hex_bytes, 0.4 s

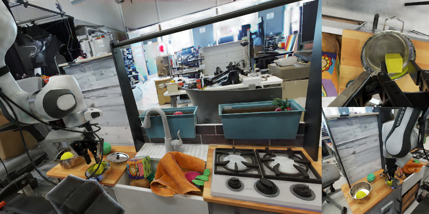R -344 340 539, 0 100 0, -99 0 14, 39. Camera 411, -6 30 95, 98 19 0

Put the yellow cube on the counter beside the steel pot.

8037FF95A8008008008E3
